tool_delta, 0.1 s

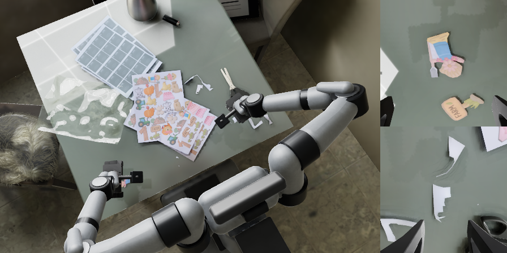R 188 1327 379, 0 100 1, -60 -1 80, 38. L -275 1335 118, 0 100 1, 5 1 -100, 86. Camera 1391, 0 97 24, 100 0 0

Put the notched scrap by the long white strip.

R501496544500500497501 L500500500500500500501
